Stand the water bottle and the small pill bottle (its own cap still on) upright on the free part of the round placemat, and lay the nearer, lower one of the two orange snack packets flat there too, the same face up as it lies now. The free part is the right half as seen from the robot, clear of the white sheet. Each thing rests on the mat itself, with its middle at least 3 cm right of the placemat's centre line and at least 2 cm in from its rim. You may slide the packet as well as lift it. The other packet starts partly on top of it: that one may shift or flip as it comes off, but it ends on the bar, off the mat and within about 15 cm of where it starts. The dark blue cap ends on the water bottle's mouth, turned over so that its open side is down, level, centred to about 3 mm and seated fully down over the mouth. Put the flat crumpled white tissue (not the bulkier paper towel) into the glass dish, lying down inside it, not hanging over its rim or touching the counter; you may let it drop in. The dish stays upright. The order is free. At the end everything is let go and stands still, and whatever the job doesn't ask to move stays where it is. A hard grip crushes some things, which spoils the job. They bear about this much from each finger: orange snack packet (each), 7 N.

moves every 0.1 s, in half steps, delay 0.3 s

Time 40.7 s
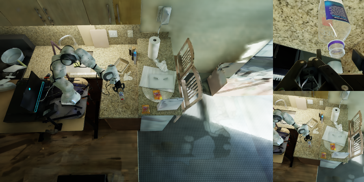C563 R457871435521587456590499543050e356737459

R500496500500498500468
R500496500500498500477
R500496500500498500479
R498498499499498502479
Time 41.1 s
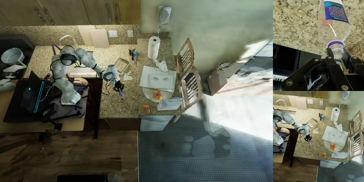C563 R457871435521587456590499543022e356737459

R498498499499498502479
hold
hold
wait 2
R514452496500486500490
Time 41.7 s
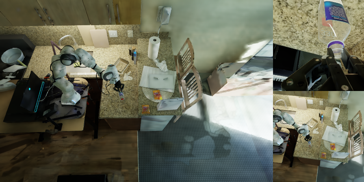C563 R457871435522587457590499543022e356737458

R530406496500474500490
R542364494500464500490
R548340493502460501490
R562338492502456501490
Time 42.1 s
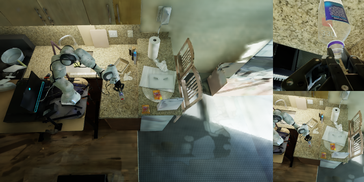C563 R459867435524587457587500549022e354735455

R575346493502452501490
R584384488499456502490
R590420487497462500490
R593450496496466502490
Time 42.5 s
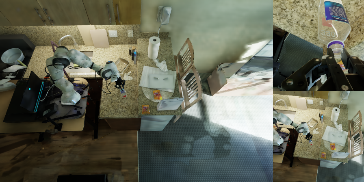C563 R468845434533588466574498567022e348728444

R580476505496474502490
R591494504496476499490
R604506502496476499490
R619512499496474499490
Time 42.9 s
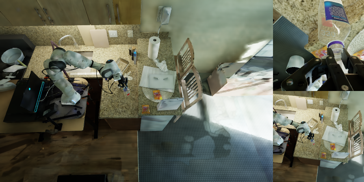C563 R478832432539588473560498580022e347727438

R605516498494480498490
R610518497494480498490
R613522500496478499490
R623520500496476499490
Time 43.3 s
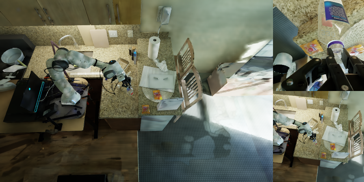C563 R489830431542588479549498587022e353730440

R608522500496480499490
R611524500496480499490
R614528503497478500490
R624528503500476500490
